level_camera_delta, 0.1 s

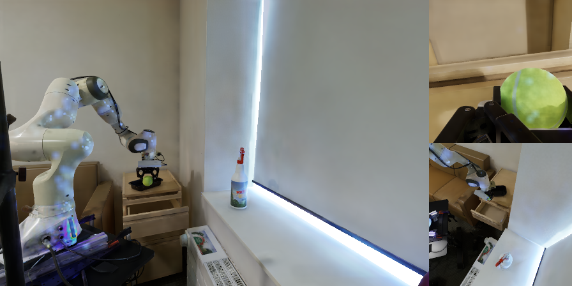R -427 445 1333, -10 98 16, -96 -5 -28, 65. Camera 522, 0 13 99, 100 -2 0

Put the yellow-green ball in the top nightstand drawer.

R516504471495505494460
